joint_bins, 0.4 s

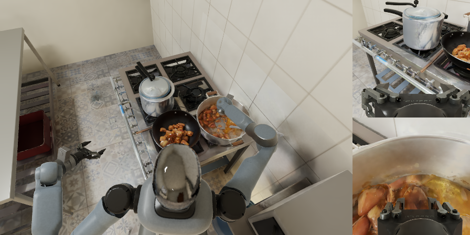R joints -149 -55 97 62 148 -19 53, 722 -333 64, 43 -23 -87, -47 -88 0, 46. L joints 131 -51 -111 -121 -52 34 51, 303 459 239, 76 -30 -58, -37 -93 -1, 103. Camera -139 0 1210, 57 2 -82, 7 -100 2

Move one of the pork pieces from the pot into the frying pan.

130 129 129 130 129 128 130 96 128 128 128 128 128 128 128 255
